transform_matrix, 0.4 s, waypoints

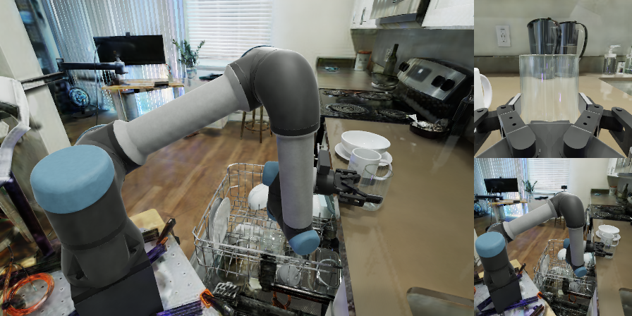R 631 -235 55, 62 -78 0, -78 -62 0, 74. Camera 32 -425 435, 51 71 -49, 81 -58 1
matrix: 0.001 -0.782 0.623 0.631 -0.004 -0.623 -0.782 -0.235 1.000 -0.002 -0.004 0.055; gripper: 0.074

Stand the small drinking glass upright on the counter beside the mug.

matrix: 0.002 -0.782 0.623 0.609 -0.004 -0.623 -0.782 -0.206 1.000 -0.001 -0.005 0.062; gripper: 0.085
